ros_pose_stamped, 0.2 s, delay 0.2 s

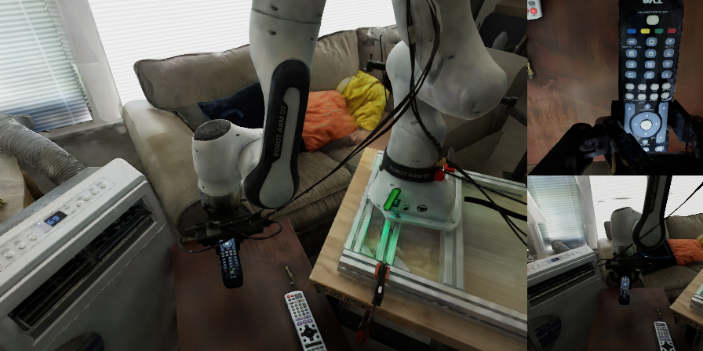R 341 308 142, -1 0 -100, 77 64 -1, 49. Camera 39 697 765, 36 -69 -63, -89 -46 0
pose: {position: {x: 0.3406, y: 0.3078, z: 0.1421}, orientation: {x: -0.424, y: -0.906, z: 0.004, w: 0.003}}
gripper: {position: 0.0493}

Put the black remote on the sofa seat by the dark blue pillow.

pose: {position: {x: 0.3433, y: 0.2239, z: 0.1659}, orientation: {x: -0.397, y: -0.918, z: -0.001, w: 0.000}}
gripper: {position: 0.0088}
